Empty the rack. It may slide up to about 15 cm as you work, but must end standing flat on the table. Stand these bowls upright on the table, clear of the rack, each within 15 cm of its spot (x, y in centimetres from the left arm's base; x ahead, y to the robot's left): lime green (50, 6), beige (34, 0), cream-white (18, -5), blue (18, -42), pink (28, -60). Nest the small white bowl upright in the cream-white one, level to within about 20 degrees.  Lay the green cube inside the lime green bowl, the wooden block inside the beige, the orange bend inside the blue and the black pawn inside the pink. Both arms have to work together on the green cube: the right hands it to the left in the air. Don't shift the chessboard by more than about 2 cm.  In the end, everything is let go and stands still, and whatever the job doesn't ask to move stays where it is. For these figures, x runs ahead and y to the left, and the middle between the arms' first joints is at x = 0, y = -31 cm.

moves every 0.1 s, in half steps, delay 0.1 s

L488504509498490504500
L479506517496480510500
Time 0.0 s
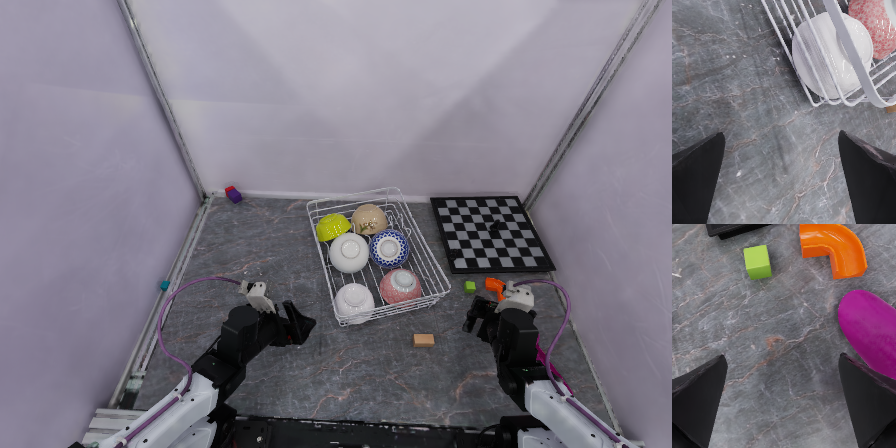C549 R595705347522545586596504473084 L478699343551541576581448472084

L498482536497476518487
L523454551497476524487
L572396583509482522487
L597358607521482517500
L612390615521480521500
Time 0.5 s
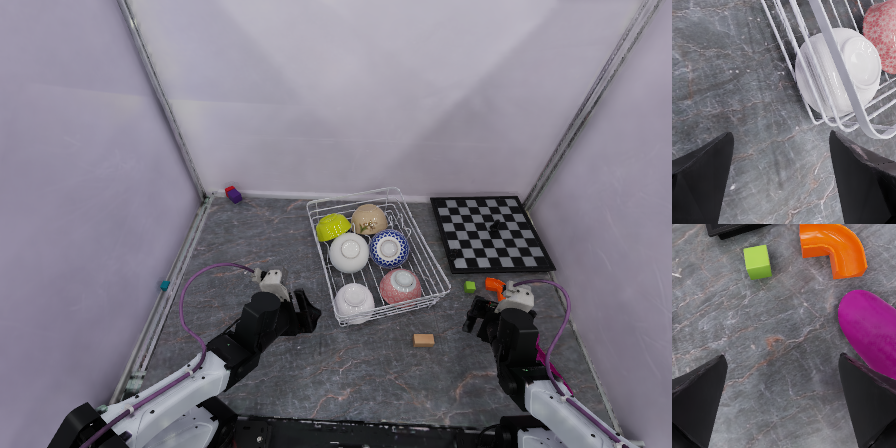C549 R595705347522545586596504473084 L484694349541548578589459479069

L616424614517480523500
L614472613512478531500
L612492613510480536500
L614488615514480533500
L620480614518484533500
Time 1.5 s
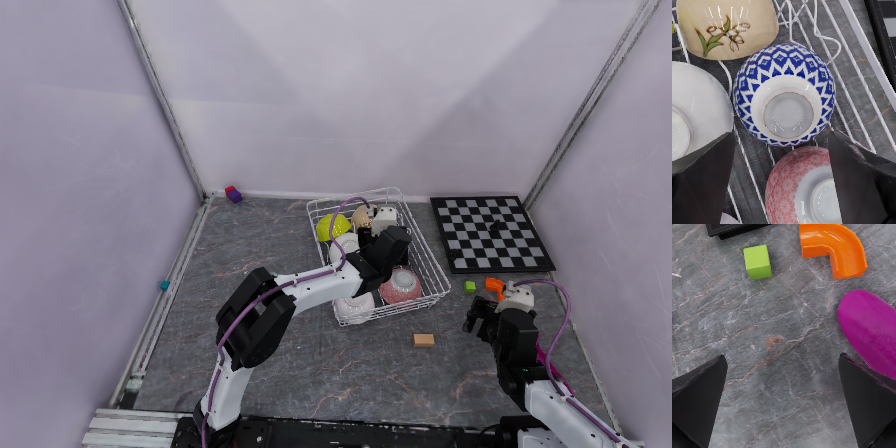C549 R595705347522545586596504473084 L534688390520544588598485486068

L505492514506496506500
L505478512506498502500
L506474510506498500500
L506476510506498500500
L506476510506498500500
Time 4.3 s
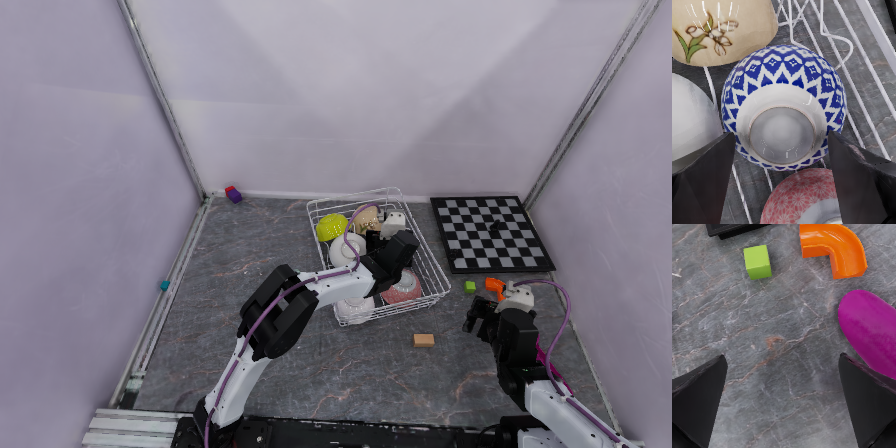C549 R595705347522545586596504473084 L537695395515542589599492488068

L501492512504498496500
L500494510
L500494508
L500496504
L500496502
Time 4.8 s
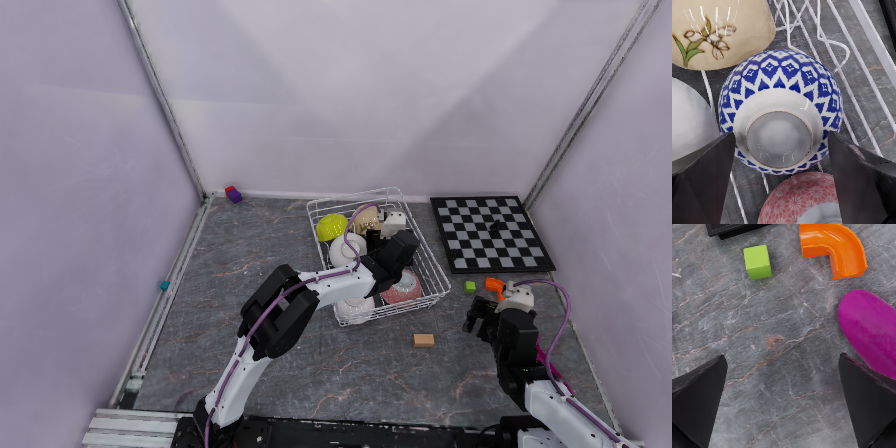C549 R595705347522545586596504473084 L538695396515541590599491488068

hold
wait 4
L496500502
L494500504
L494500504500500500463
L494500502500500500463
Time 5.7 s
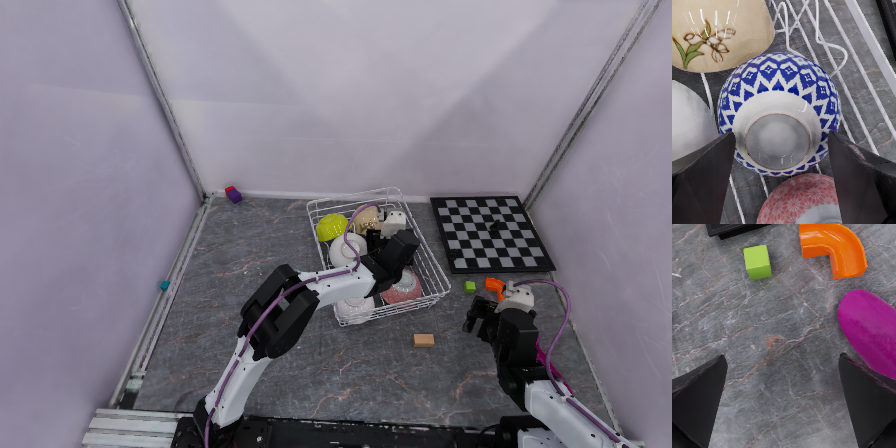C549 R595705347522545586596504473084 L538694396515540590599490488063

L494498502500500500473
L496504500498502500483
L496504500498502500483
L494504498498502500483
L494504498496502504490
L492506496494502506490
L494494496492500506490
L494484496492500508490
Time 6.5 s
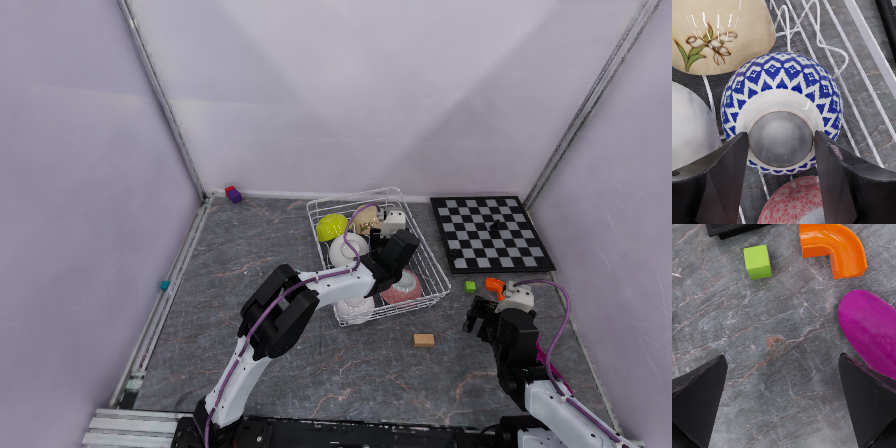C549 R595705347522545586596504473084 L538694396515540590599491488048

R488516491490494504500 L499468488490500510490
R477532479483490511500 L503454480489500513490
R436522467472472535492 L519414479492502502490
R402504459467460560492 L531378478496502492490
R383424478476454585480 L557332477502510450490
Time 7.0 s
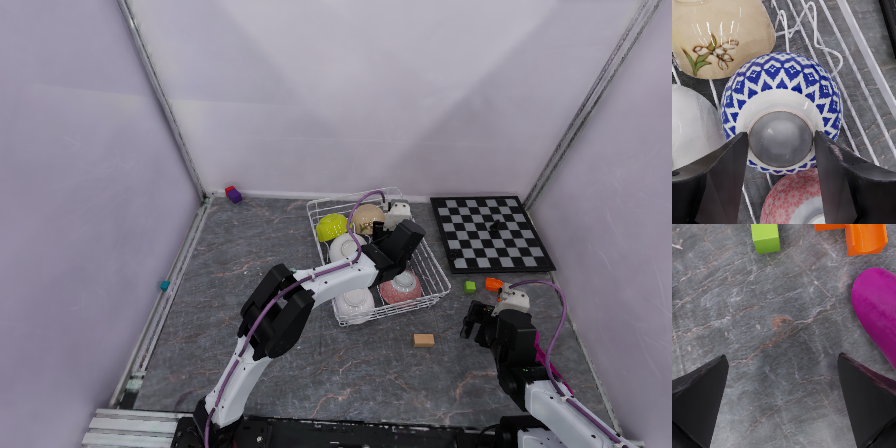C549 R591709343513554583597508479079 L538687396514546588599495487048

R378354500485454601485 L585296472506520408490
R378314508483456609487 L559324441492532382490
R376306504477454613500 L526332417485538365490
R378318494464450614500 L485350395477544361490
R381324492456448614500 L463358398473546361490
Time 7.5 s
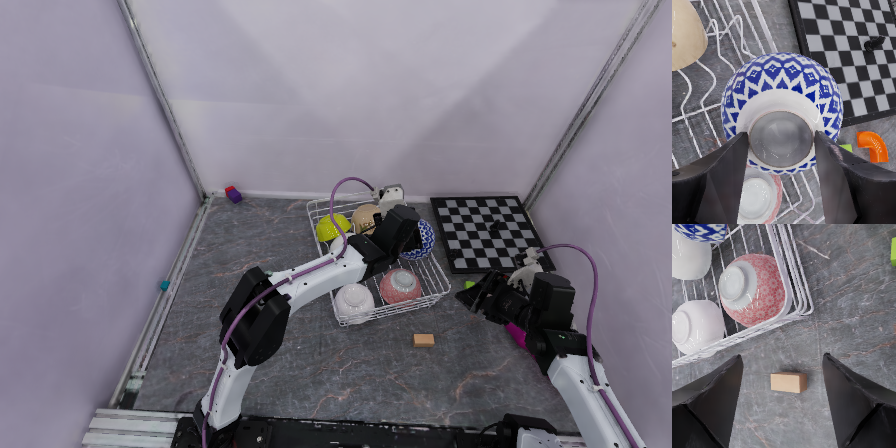C549 R576681347470552580585552498060 L546673389537543582590460480048

R392322503455452608500 L463368400471552365490
R403316515461456600500 L469380391470560373490
R405344527474466575500 L470392381468568385490
R408380537483476553500 L464394376469572393490
R400434509488476533500 L459412392472564413490
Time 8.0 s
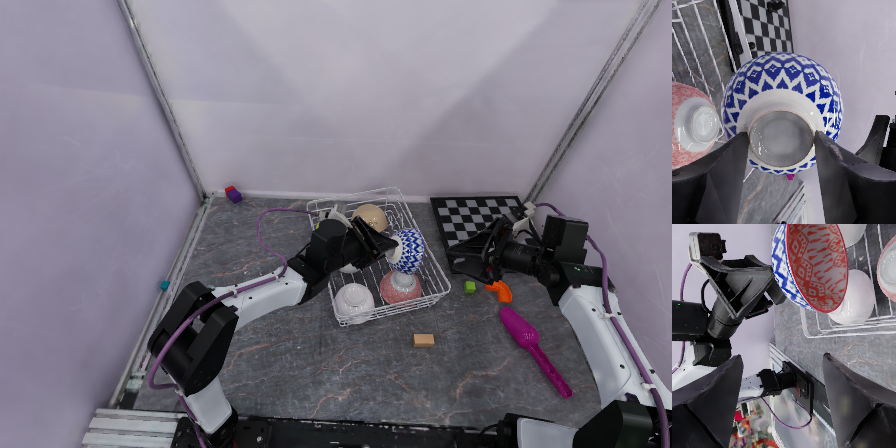C549 R560649356426535557540592496060 L533668373576524560538408490048

R405464491493478520500 L452432410475554431490
R437476485499484514500 L465442434486540453490
R463482488500490508500 L476452451494526466490
R484490495500494506500 L490452462503518476490
R490494494500496504500 L496458468505514482490
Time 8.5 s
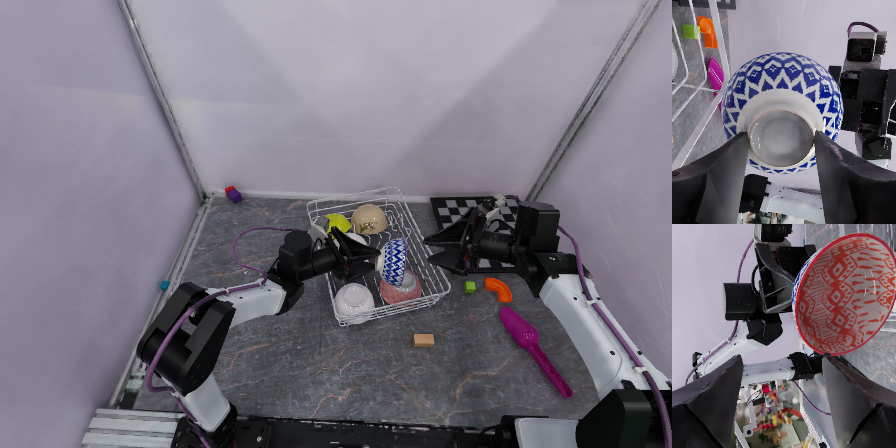C549 R547644356417529548531595495060 L526667364590509542508400504048

R490494494500496504500 L497462474507512486490
R490494492500494504500 L497466478506508490490
R490496492502494502500 L495470480506508490490
R490496492502494502500 L495472482506506492490
R492498492 L495474482506506492490
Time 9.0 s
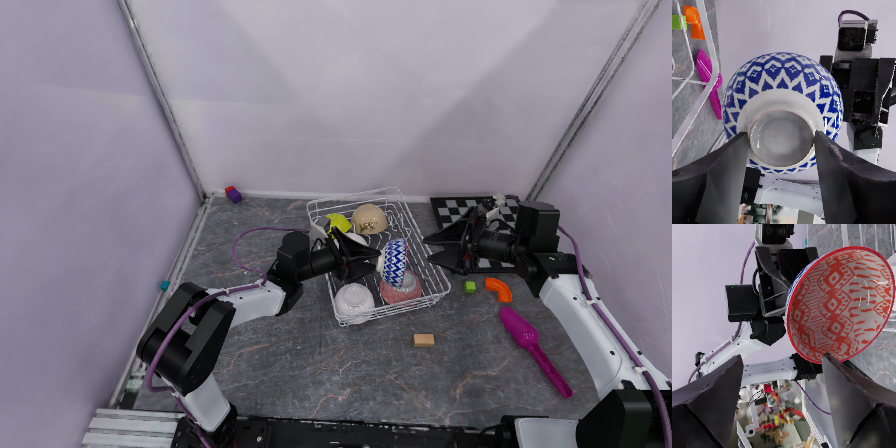C549 R547643356417529548530595495060 L526665363592506539505400503048

R496498496 L497474488506504494490
L498478492506502496490
L498484496
L500494500
hold
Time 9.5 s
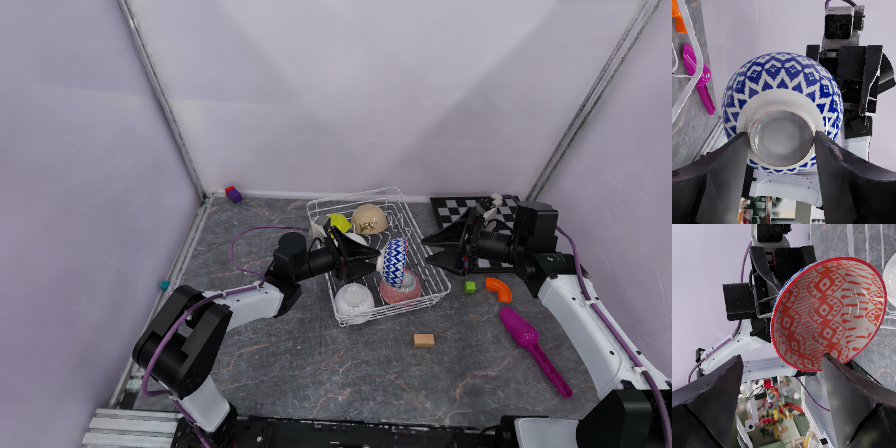C549 R546643355416528546529596496060 L526661361593501537501400500048

L500508504
L500508504
L500508504
L500508504
L500508504
L500508504
L500506504
L500506502
L500506502
L500506502
L500504502
hold
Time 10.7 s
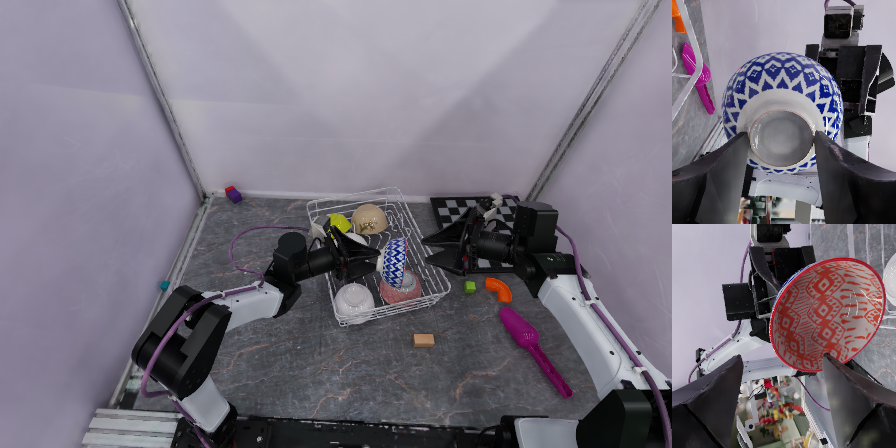C549 R546643355416528546529596496060 L526661361593502537501400500048

hold
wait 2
R500498510500508500500
R501496522502514500500
R481498523504516500500
R459502520504516498500
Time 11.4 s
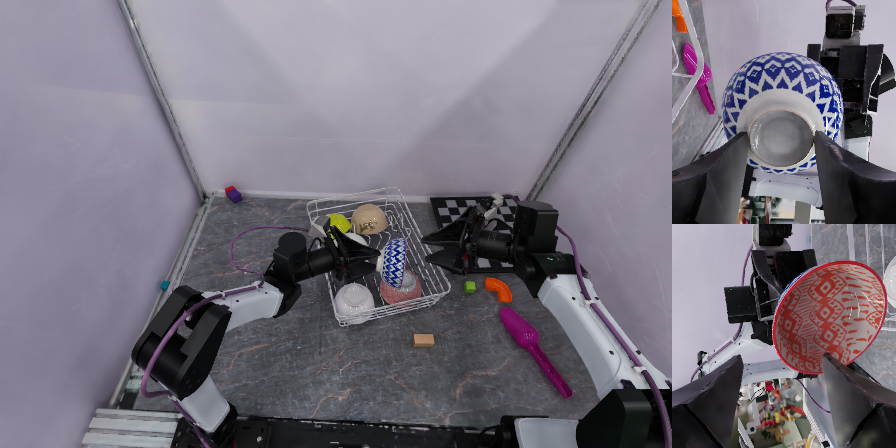C549 R546643355416528547529596495060 L526661361593502537502400501048

R436512509502508498492
R428514502500504498492
R446512503500502500490
R464514504498502500495
R486516509498506498460
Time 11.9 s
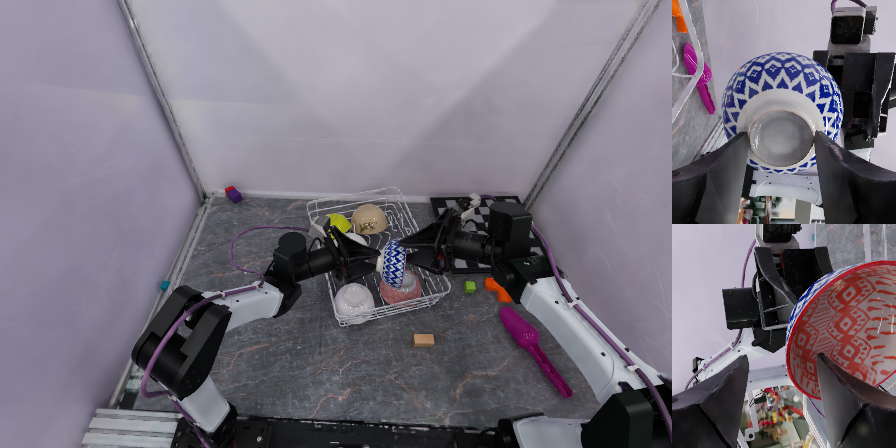C549 R533643355416527546529596497050 L526661361593502537502400501048

R496516510498506498460
R498512506500506498461
R498508504500504500487
R498502502502504500493 L504502498
R498502502502504500493 L504504498
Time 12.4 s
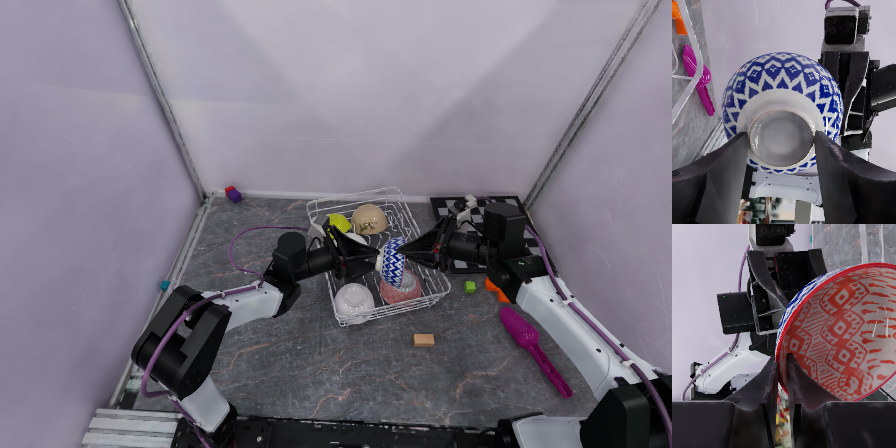C549 R533645356416529547530595495007 L525661361593502537501400501048

R498502502500504500493 L504502498
L504502498
L504500498
hold
hold
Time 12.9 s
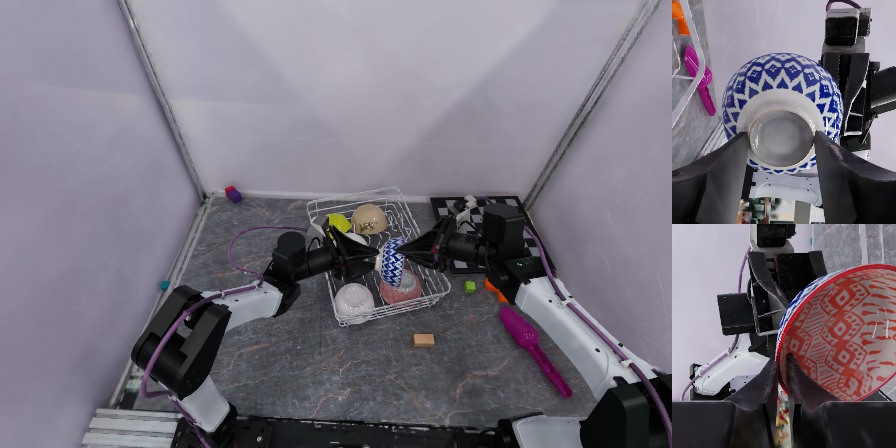C549 R532645356417528548530595495007 L525661361593502538502400501048

hold
hold
hold
hold
L502500498500502498514
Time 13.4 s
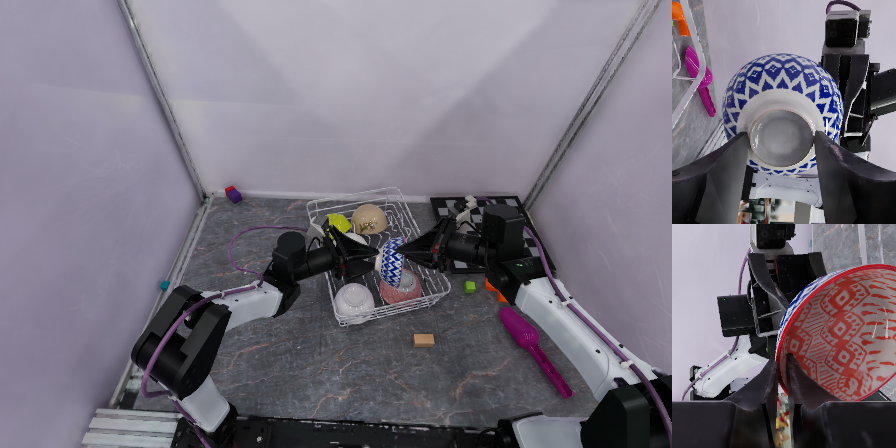C549 R532645357417528548530595495007 L525661362592502538502400501048

L502500498500502498514
R500500494500496500493 L502498492500506498513
R500496492502494500495 L497500486498510500500
R513510477498490496495 L470512493500508506500
R526524465492486492495 L442526499500506510500
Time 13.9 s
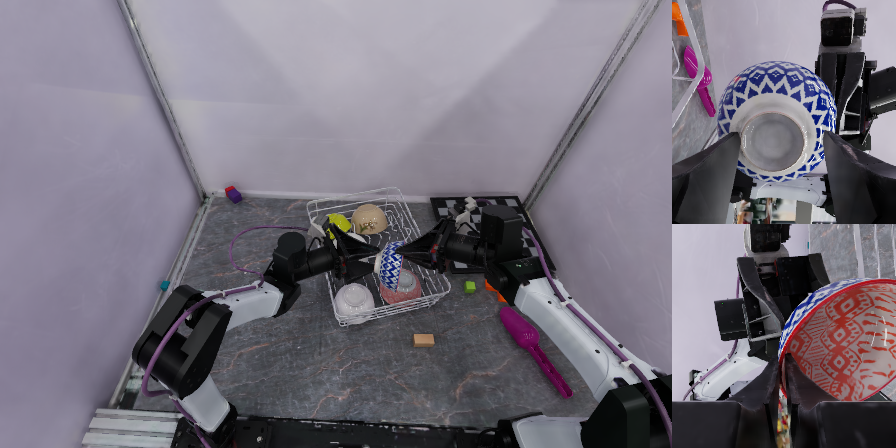C549 R532646357418530549530595492005 L525661361593502537502400500061

R555560443481492473495 L396556507506488532492
R582592424470498455495 L355586517509468554492
R589604404471498435495 L331588484518460575480
R583604390474492421495 L328582454524462589486
R571600388481482407495 L325576434525468603490
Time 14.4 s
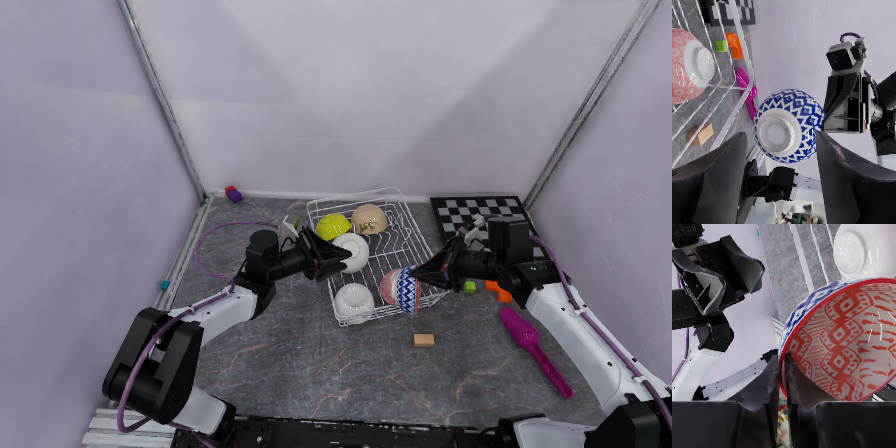C549 R541659347427553543549585478005 L506665364586514550523403488046

R567592393487476399495 L322582431521470611500
R561578401499468392495 L321588433514476619500
R566572411507464388495 L319582435508482626500
R562566417518460385495 L319562437502492628500
R560566423524456385495 L319546435498500630500
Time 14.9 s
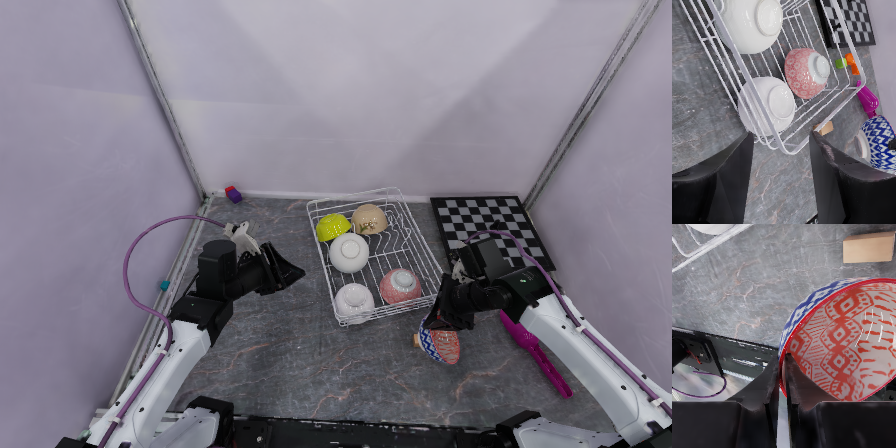C549 R547677328460587529587545483005 L478666356561538570571434474041

R536576418531448396495 L337532440490502617500
R518588415533442406495 L353522447485504603500
R505600430527446429495 L394516459481502571500
R498608450522456449495 L424514470482498545500
R513602483514478465495 L455524474481498525500
